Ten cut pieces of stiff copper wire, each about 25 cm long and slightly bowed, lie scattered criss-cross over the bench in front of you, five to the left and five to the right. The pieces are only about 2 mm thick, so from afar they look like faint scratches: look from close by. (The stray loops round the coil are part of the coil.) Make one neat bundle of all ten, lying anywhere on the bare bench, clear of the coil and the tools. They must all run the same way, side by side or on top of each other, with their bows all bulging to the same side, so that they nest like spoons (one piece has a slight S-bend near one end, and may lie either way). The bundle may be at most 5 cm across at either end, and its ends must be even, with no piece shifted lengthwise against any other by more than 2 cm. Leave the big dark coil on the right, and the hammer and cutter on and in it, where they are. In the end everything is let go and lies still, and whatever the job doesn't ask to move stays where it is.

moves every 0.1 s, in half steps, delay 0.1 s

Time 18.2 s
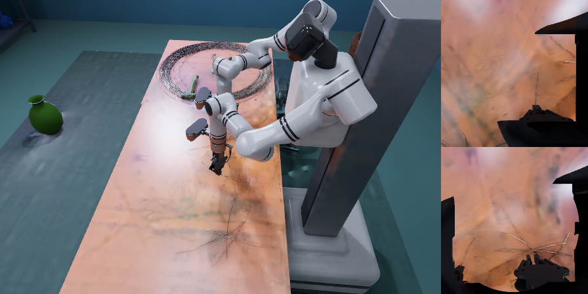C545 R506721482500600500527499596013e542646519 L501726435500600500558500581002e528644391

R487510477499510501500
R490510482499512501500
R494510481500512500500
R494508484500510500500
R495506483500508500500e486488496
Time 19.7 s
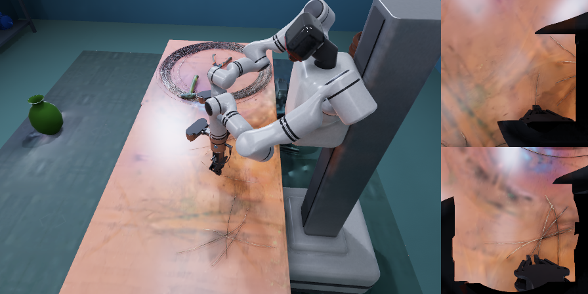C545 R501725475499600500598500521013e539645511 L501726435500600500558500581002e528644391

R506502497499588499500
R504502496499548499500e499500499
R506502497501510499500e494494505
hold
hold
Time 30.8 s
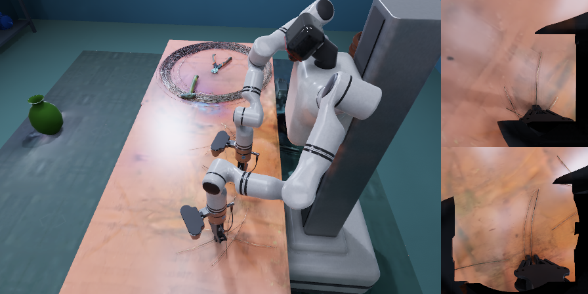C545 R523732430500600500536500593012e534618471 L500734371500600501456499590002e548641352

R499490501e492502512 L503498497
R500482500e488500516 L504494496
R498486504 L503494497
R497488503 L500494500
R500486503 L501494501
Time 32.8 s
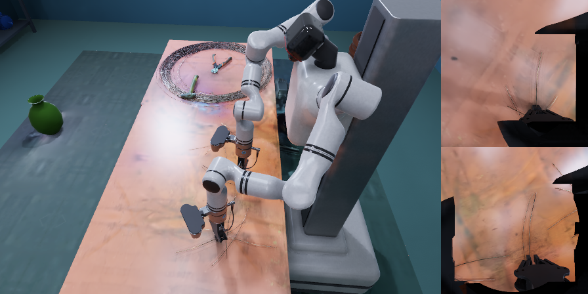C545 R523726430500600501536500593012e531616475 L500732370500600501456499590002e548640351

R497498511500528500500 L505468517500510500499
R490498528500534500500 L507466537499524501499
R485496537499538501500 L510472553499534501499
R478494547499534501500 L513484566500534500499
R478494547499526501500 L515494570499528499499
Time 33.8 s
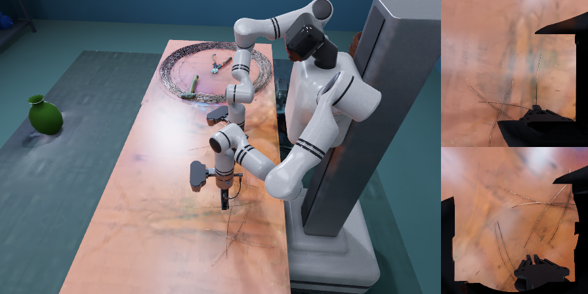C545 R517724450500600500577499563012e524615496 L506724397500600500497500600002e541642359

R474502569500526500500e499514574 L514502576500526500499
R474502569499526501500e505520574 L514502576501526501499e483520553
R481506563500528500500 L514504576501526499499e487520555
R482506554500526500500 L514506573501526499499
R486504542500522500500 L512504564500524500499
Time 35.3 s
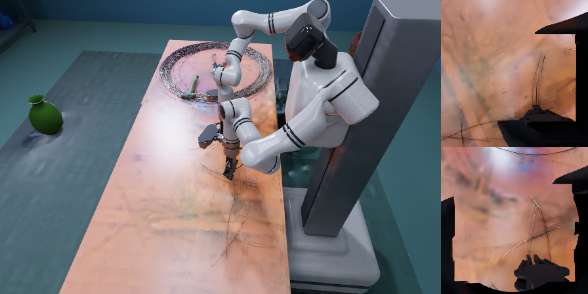C545 R508726477501600500599499516012e526619521 L512726430500600499544500590002e531645382

R494500505499514501500 L504502510500506500499
L503502506
hold
hold
hold
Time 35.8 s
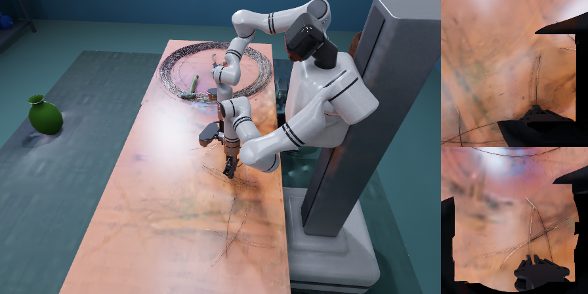C545 R507726478500600500600500508012e526620522 L513726431500600500547500588002e530645383

R501516499 L501512501
R503532497500498500500 L501522501
R506534497 L503524500
R504526496 L501524501
R503520497 L501518501
R501516499 L501512501
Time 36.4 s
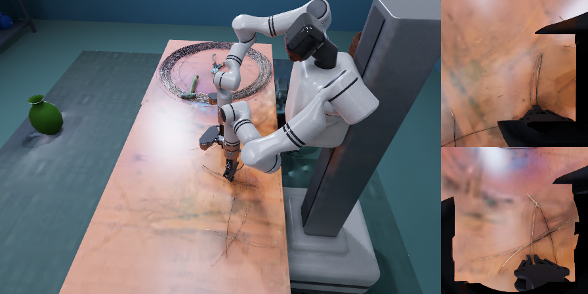C545 R507732478500600500600500508012e527623520 L513731432500600500547500588002e532646384

R501512499500500500495 L500506500e495492494
R503508500501500499495 Le490490492
R503506500501500499491e507516499 L497500497501500501514
R503504500500500500495e507514502 L500500497500500500511
R506504500 L500500497500500500508
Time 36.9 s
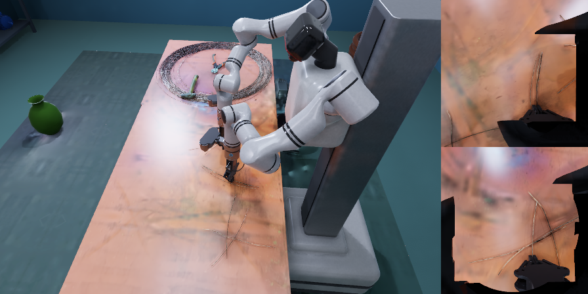C545 R507734477500600500600500508002e528625520 L513732432500600500548500588007e531646383

R504502502
R504502502
R504502502
R504498502 L500492500
R504494502 L500484500
R501494501 L500484500
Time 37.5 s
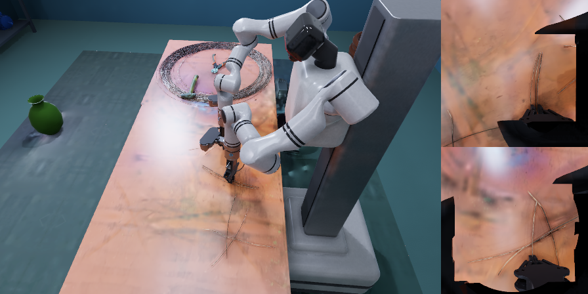C545 R508733477500600500600500508002e528626520 L513730432500600500548500588011e531645383

R499494501 L500486500
R499492501 L500486500
R497492500 L500486500
R497492500 L500486500
R499494499 L500486500
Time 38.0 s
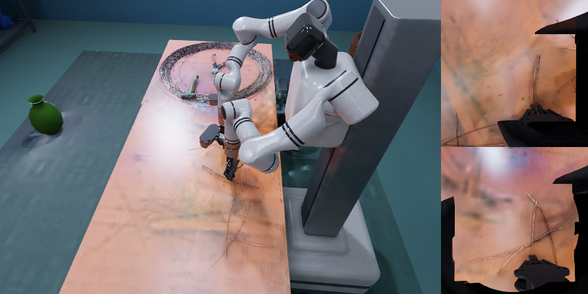C545 R508732477500600500600500508002e528625521 L513727432500600500548500588011e530644382

R500496500 L500492500
hold
hold
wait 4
R499484493500482500499 L501498486
R501468486500466500499 L503496470500498500500
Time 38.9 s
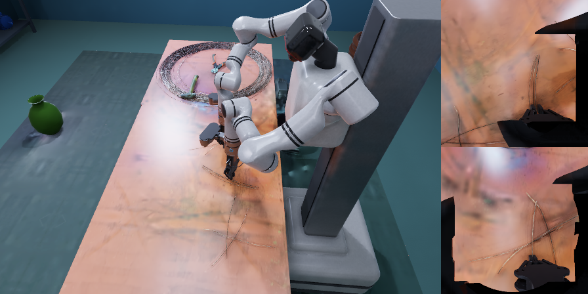C545 R508731477500600500599500511002e527624520 L513726431500600500548500588011e530644381

R500470473500468500499 L504498445499494499500
R502478466500472500499 L505496428500494500500
R505482461500472500499 L506496422499494501500
R508490452500474500499 L506498422499492499500
R509494441500474500499 L506498422499492499500
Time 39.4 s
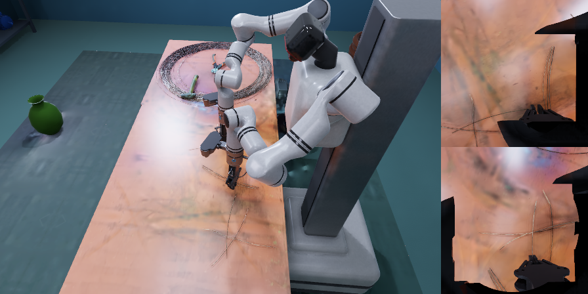C545 R508725470500600500593500537002e525620515 L515724417500600500544500590011e534643369

R512496435500472500499 L506498422499492501500
R511498431500472500499 L508498425500490500500
R512502427500474500499 L507500424500488500500
R514502423499472499499e511514428 L506502422499488499500e548492452
R517504429500472497499 L507504424499490499500e549492456
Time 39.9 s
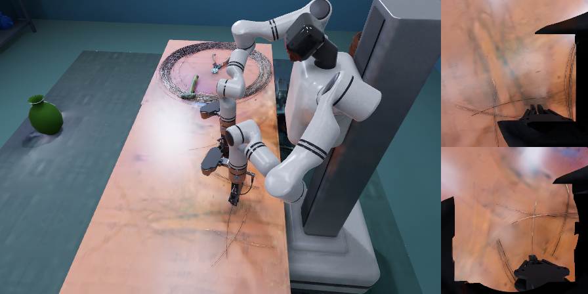C545 R509724453499600500581501558002e525621500 L516724399500600501537500593011e543639354

R515506436501472499499 L511506426499490499500
R516506437500472500499 L511506426500490500500
R514506450500476500499 L508504431500492500500
R510506464500480500499 L507504440
R507504475499484499499 L505506452
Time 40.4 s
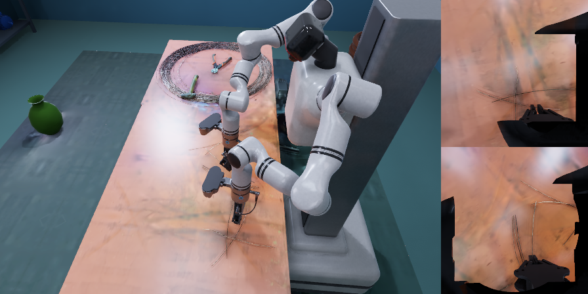C545 R512725439499600501564500577002e529622485 L518725380500600500531499595011e554636344

R505504479499486499499 L506506462500496500500
R504504483500490500499 L504504469
R507504483500492500499e507490478 L504502475
R505502490e502488485 L502502485
R500500492500490500499 L501502489
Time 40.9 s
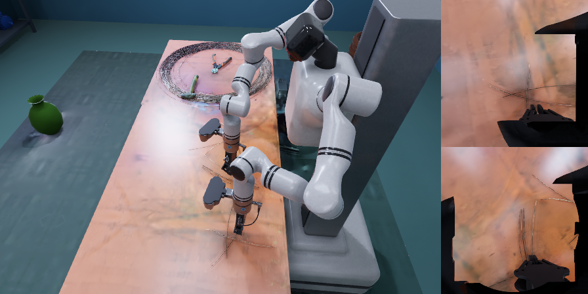C545 R513726435500600500558500582002e531622480 L519725373500600500529500596011e558633341

R499500493500486500499 L501502486500498500500
R502502490500484500499 L501502483
R505504490500484500499 L504502483
R503502492500484500499 L502502485
R503502495499490499499 L502502490
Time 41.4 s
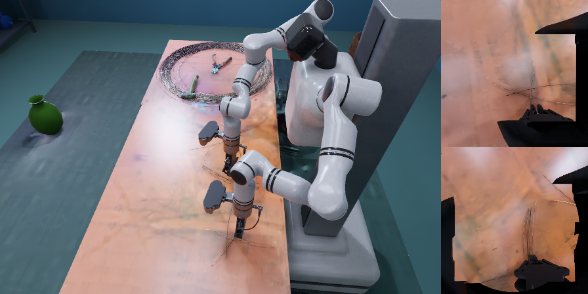C545 R512726433500600500546500589002e532621478 L519726370500600500529499596011e560632340

L500502497
hold
hold
R503512500 L500518497
R504522499 L499534496
R503526500 L501534499
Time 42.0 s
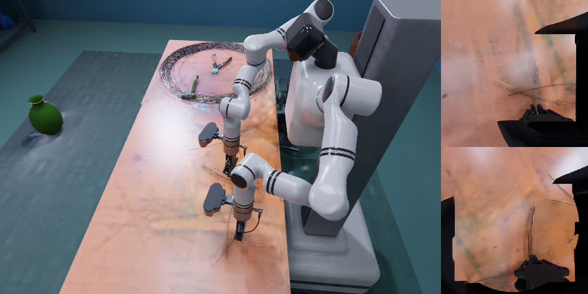C545 R513727433500600500544500590002e532622477 L519728369500600500528500596011e560632340

R503524500 L500526503
R500516497 L500518503
R500510494 L501514501
R499504496 L501512501500500500495
L501510501500500500495
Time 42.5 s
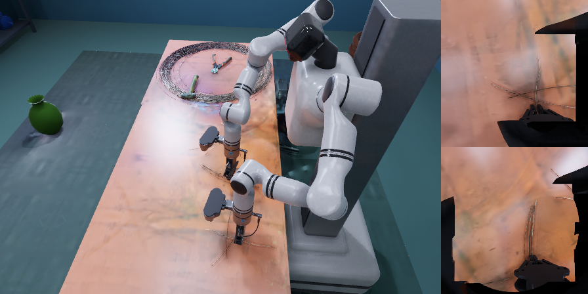C545 R513732433500600500544500590002e534621474 L519733369500600501528499596010e561635341

R499500499501502501514 L500506500499500501491
R499500499501500501511 L499504496
R500502497500498500508 L500504497
L500504497
L500502497
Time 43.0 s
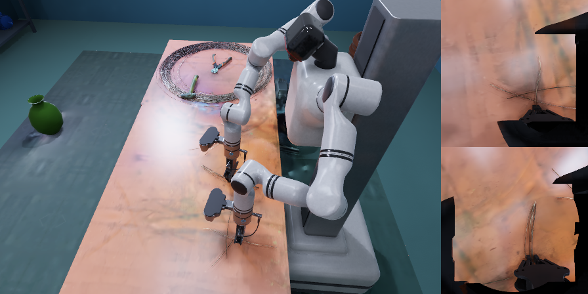C545 R513732433500600500544501590012e534620473 L519734369500600500528500596002e561636342

L500502497
L500504497
R500490500 L500498497
R500482500 L500494497
R496484501e494500511 L500494497
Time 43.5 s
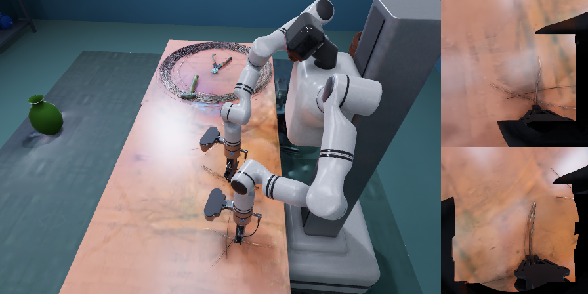C545 R513731433500600500544500590012e534619473 L519733369500600500528500596002e561636342

R496486501e495506512 L500494497
R498488507 L501494499
R501486504 L501494499
R497484503 L501496499
R497486503 L501496499
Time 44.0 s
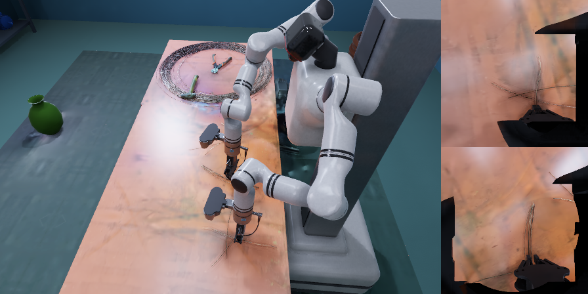C545 R513727432500600500544500590012e532618475 L519732369499600500528500596002e561635341

R497492503
hold
hold
hold
R486496526501484499500
R475494550501468499500
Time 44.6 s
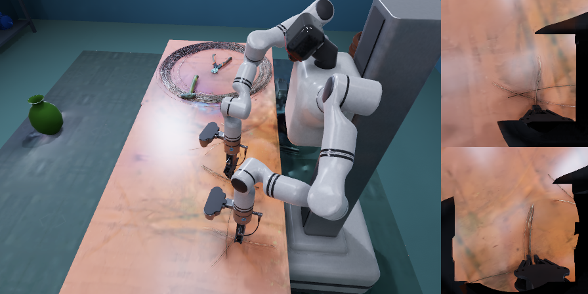C545 R513726433500600500541500591012e530616477 L519732369500600500528500596002e561635341

R462492566500470500500
R462492566499476501500
R460494566499478501500e478506568
R461496567500476500500e485514564
R465502572503476500500
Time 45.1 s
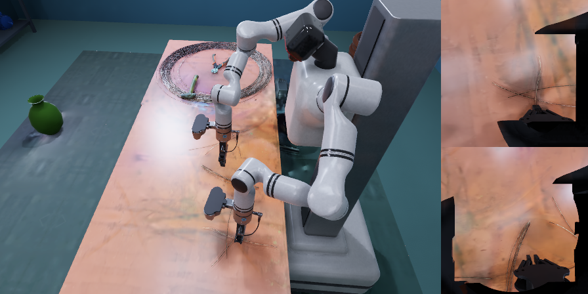C545 R505724448500600500515500599012e525615490 L519732369500600500528500596002e561635341

R467502568500478500500
R467502565500476500500
R467504559500480500500
R475506550500484500500e502516538
R479504540500488500500e504518534
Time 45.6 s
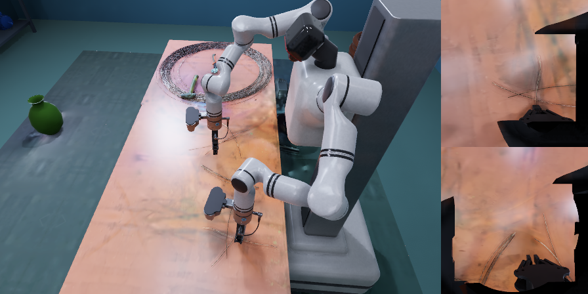C545 R497724464500600500493500600012e523616502 L519732369500600500528500596002e561635341

R489504529500492500500
R489504523500492500500
R489504521500488500500
R489504518500490500500
R492502515500492500500
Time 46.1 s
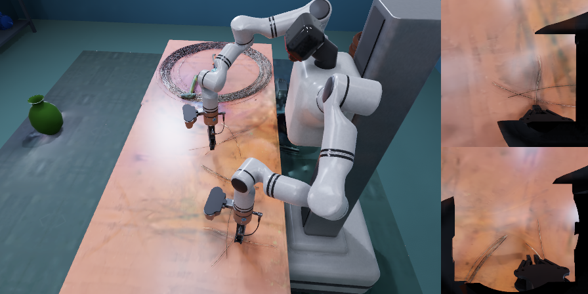C545 R494725471500600501482499598012e523618507 L519732369500600500528500596002e561635341

R492502512500492500500
R491502514499492501500
R494504514497494500500
R494502514500494500500
R495502507500462500500
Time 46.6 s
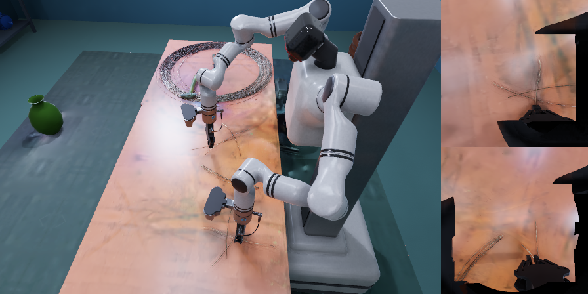C545 R492726474500600500475500597012e524618509 L519732369500600500528500596002e561635341

R499502501500428500500
R500500500500420500500
R500500500500418500500
R499500501500454500500
R497502503500490500500
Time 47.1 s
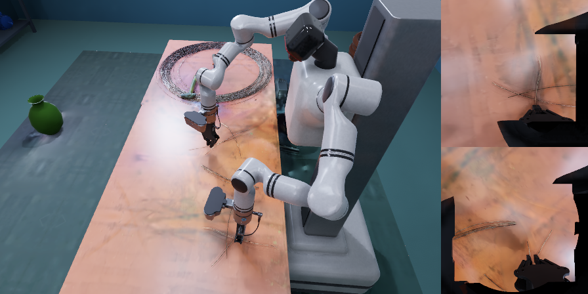C545 R492726475500600500424500565012e524619509 L519732369500600500528500596002e561635341

R499502501
hold
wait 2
R502516496
R502530496
R503526497
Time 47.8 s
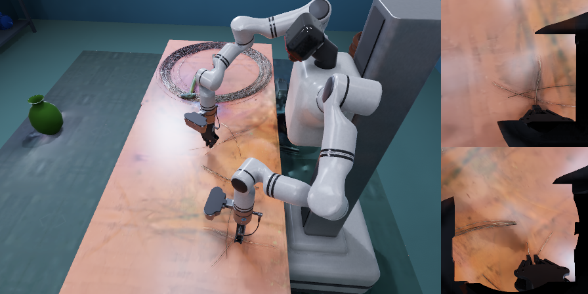C545 R491728475500600500422500563012e524620508 L519732369500600500528500596002e561635341

R501520499
R500520500
R503514500
R501510501
R499510501
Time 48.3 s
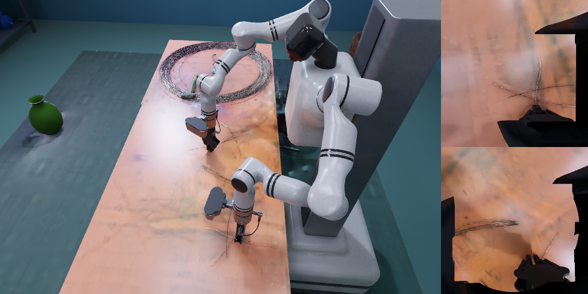C545 R492732474500600500422500563012e525623506 L519732369500600500528500596002e561635341

R500510500500500500495
R500510500500500500495
R500506500500500500491
R503504500500500500495
R503504500
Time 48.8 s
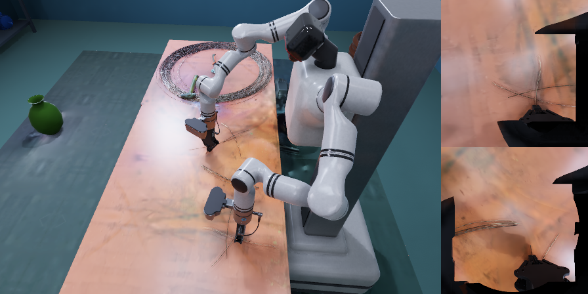C545 R491733474500600500423500563002e526624505 L519732369500600500528500596002e561635341

R503504500
R503502500
R503498500
R503494500
R500488503
R497486505
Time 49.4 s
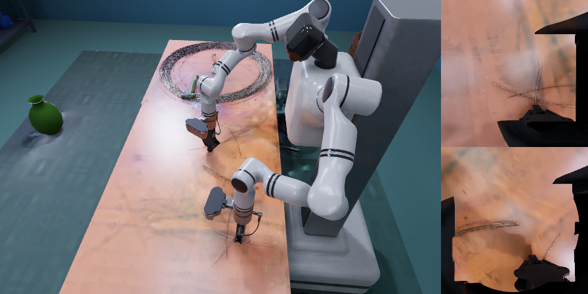C545 R492733474500600500422500563002e525624505 L519732369500600500528500596002e561635341

R498492504
R499496501
hold
R498498504
R498498504
hold
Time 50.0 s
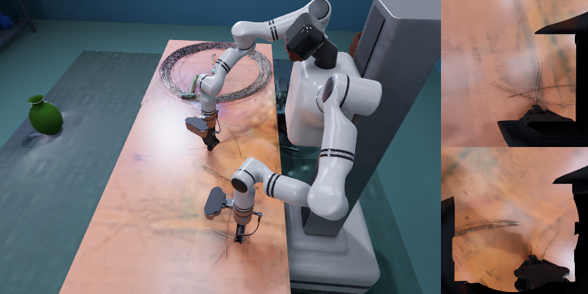C545 R492732474500600500422500563002e525622506 L519732369500600500528500596002e561635341

hold
hold
R499478501500482500499
R500456500500466500499
R496466501500438500499
R494488503500414500499
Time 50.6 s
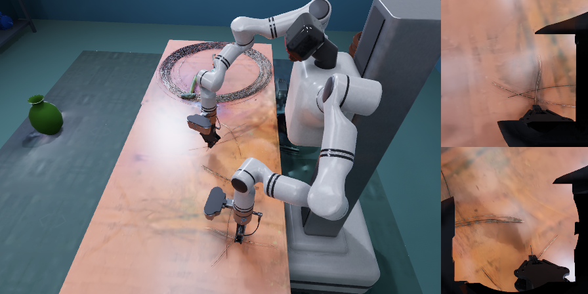C545 R492727474500600500411500546002e524620508 L519732369500600500528500596002e561635341

R500498500500410500499
R500500497499410501499
R505500490499432501499
R509498486500458500499
R524496467500462500499
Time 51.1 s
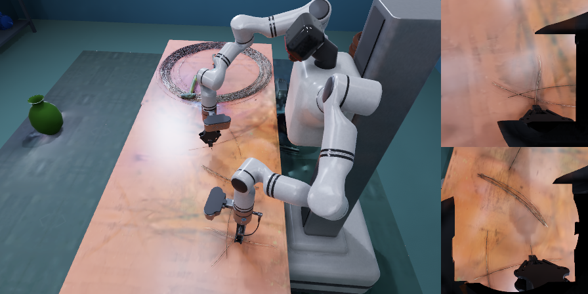C545 R492726474500600500403500475002e524619509 L519732369500600500528500596002e561635341

R535494452500460500499e501508486
R544496441499464499499e503510479
R546498443500472500499
R547496439500472500499
R528496462500482500499
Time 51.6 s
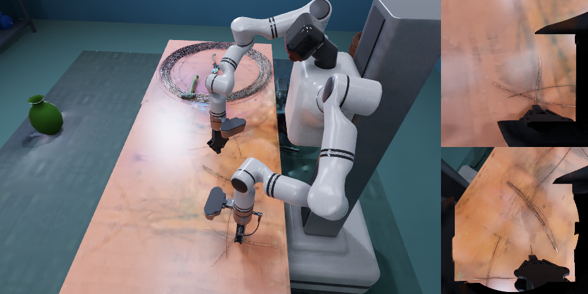C545 R502724462500600500415500448002e524619504 L519732369500600500528500596002e561635341

R527498465500482500499
R536498454500476500499
R550500436499472499499
R549502437500472500499
R549502437500472500499
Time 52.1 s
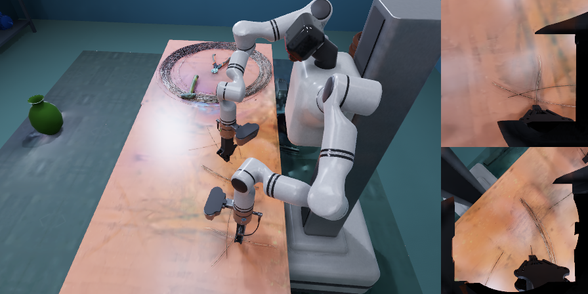C545 R510724450500600500426500432002e525619496 L519732369500600500528500596002e561635341

R549502437500472500499
R529502463500482500499
R530502465500482500499
R533504456500478500499
R544506447499476499499
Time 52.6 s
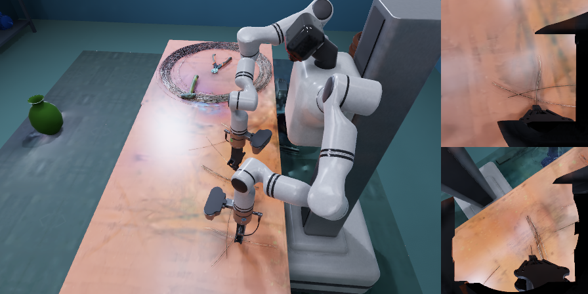C545 R519724438500600500441500419002e527619486 L519732369500600500528500596002e561635341

R533504459499484499499
R527504467500484500499
R521504473500482500499
R521504476500482500499e511490471
R517502480500486500499e510486475
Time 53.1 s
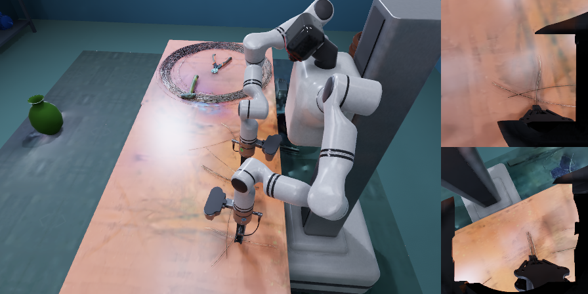C545 R526725430500600500455500411002e531620477 L519732369500600500528500596002e561635341

R512500481499488499499
R511502485499490499499
R512502486500484500499
R514502485500476500499
R514502485500474500499
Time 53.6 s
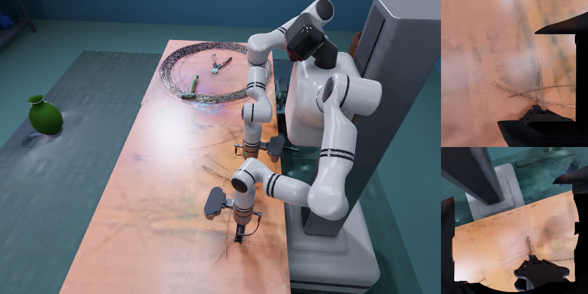C545 R529726426500600500468500405002e533619473 L519731369500600500528500596002e561635341

R508502490500486500499e505488488
R503502495
hold
hold
hold
